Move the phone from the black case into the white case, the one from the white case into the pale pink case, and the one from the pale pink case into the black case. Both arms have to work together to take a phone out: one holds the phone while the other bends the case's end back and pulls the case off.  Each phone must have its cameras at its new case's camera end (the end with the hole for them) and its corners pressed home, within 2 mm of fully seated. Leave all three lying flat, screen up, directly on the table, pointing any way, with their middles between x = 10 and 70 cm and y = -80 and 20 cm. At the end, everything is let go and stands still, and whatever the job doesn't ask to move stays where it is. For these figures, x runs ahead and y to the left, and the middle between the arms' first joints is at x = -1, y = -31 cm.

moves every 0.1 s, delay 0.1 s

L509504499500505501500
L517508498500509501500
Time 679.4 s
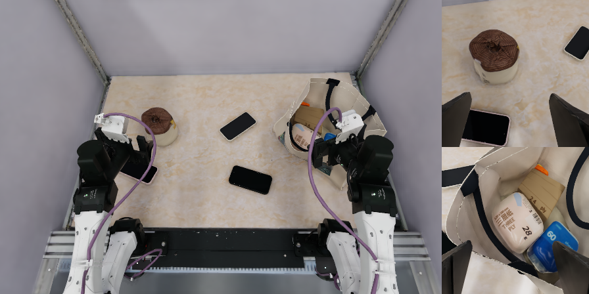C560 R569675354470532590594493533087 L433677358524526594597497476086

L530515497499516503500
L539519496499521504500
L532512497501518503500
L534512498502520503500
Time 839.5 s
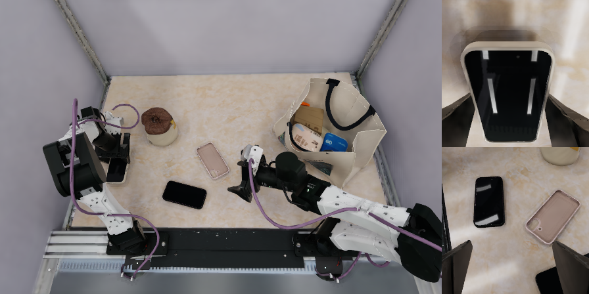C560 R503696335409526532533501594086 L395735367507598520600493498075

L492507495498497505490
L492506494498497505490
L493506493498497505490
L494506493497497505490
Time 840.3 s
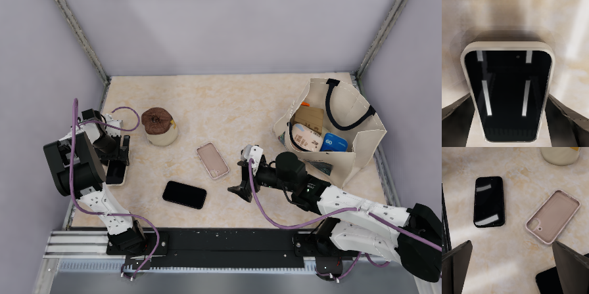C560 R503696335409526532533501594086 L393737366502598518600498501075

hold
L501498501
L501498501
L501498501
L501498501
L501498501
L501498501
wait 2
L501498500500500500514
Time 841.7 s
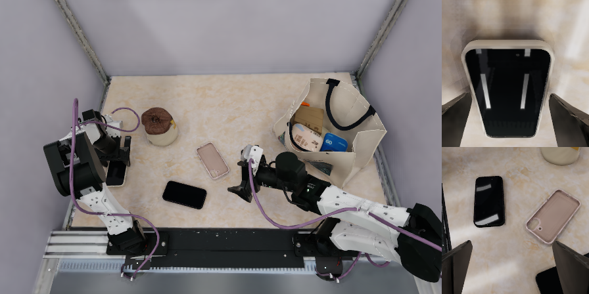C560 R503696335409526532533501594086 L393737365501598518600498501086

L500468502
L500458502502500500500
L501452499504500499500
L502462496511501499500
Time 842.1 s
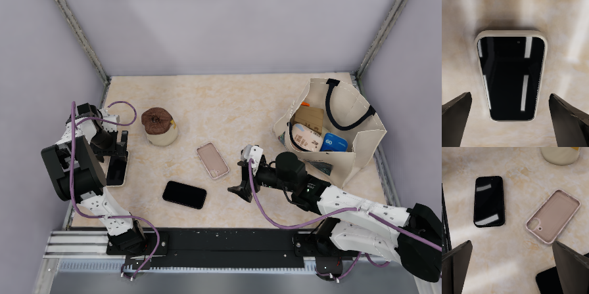C560 R503696335409526532533501594086 L392727367500598521600500501086

L503474495517501499500
L503487494522501498500
L502495498524502499500
L500495505527503500500
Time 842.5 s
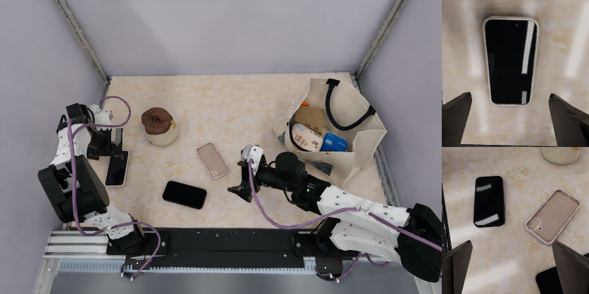C560 R503696335409526532533501594086 L393718363499594535600500504086

L498493511530504501500
L497490513532505501500
L497488515533505502500
L498486515533505502500
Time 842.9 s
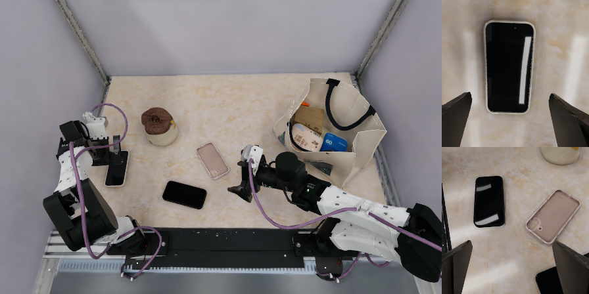C560 R503696335409526532533501594086 L394717361498582557600498505086

L498484515533505503500
L498488515532505503500
L498492515531505503500
L499503515524505502500
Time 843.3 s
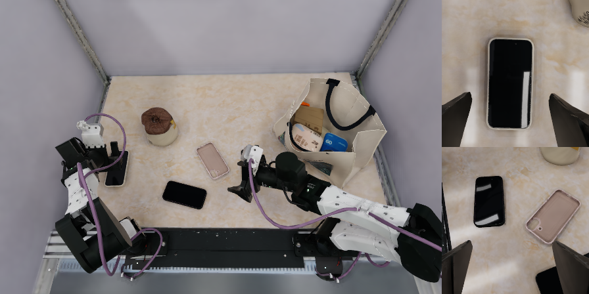C560 R503696335409526532533501594086 L393716361497564577600499504086

L499508514517504502500
L498508514512504502500
L497506512509503502500
L497507509507502501500
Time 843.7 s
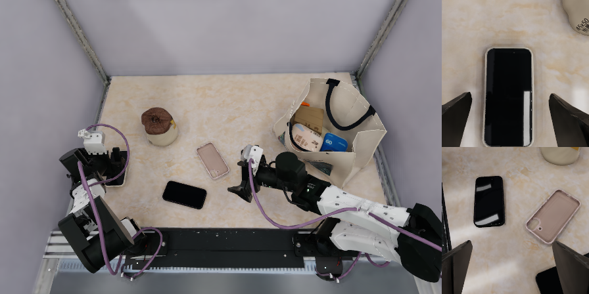C560 R503696335409526532533501594086 L394720362499554584600500502086

L498507507505502501500
L499509506504502500500
L499510505503502500500
L500510504503502500500
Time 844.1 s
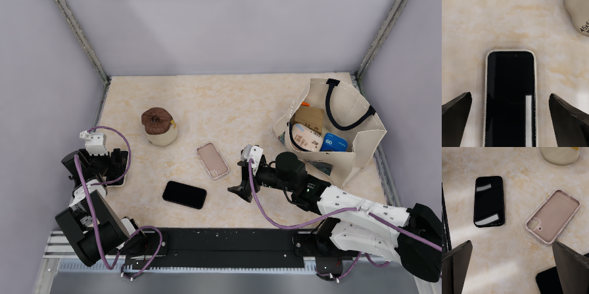C560 R503697335409526532533501594086 L393723363498551586600500502086

L500510504503501500500
L500508503503501500500
L500506503503501500500
L500503503503501500500
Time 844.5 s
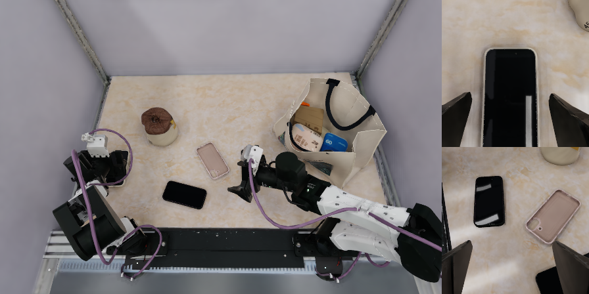C560 R503697335409526532533501594086 L393726364498551586600501502086

L500502503
L500502503
L501503502
L501504501
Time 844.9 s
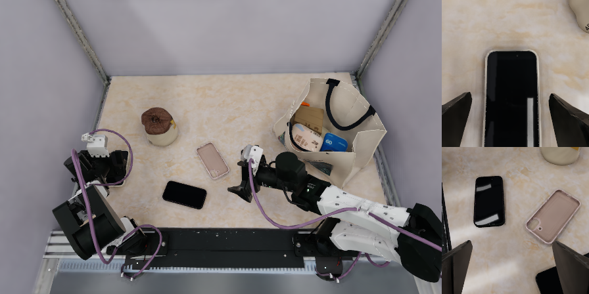C560 R503697335409526532533501594086 L393725364498550587600502502086

L502503501
hold
hold
hold
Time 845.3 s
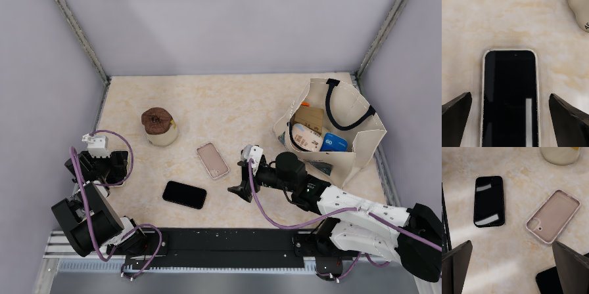C560 R503697335409526532533501594086 L393726364499549587600501501086

hold
hold
L499509499501500500500
L499515500502499500500
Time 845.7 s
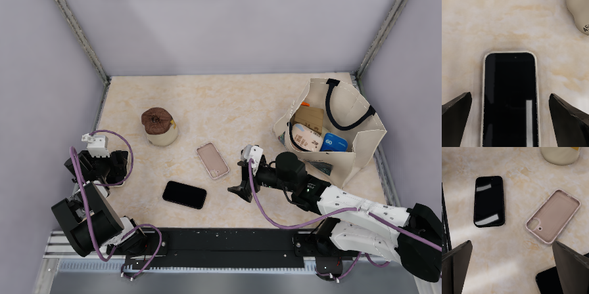C560 R503697335409526532533501594086 L393726365499548588600501501086

L499515500
L498510502503499502500
L495502506505500504500
L496500505504500503500
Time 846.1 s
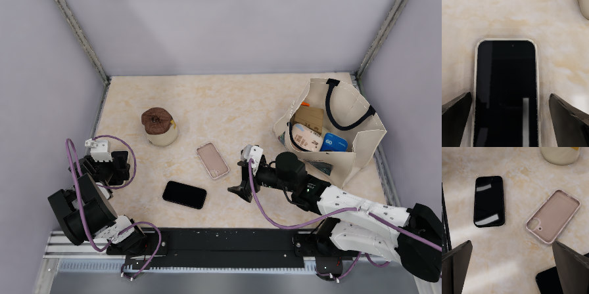C560 R503697335409526532533501594086 L394732363500549587600499501086

L497502504503500502500
L497501504503500502500
L497503503
L498505502
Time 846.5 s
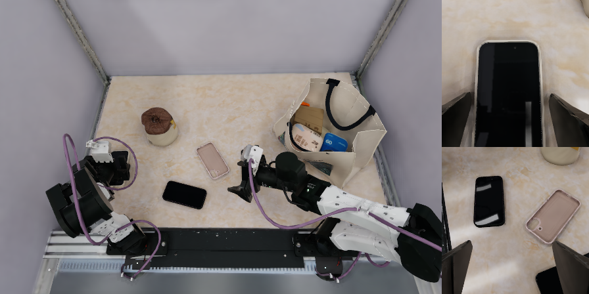C560 R503697335409526532533501594086 L393734364499547588600500501086

L498505502
L498504502
L499503502
L500503500
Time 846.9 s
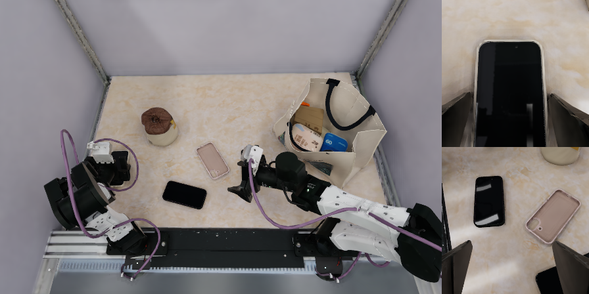C560 R503697335409526532533501594086 L393735365499546589600501501086

L500503499
L500503498
L500503498
L500503498
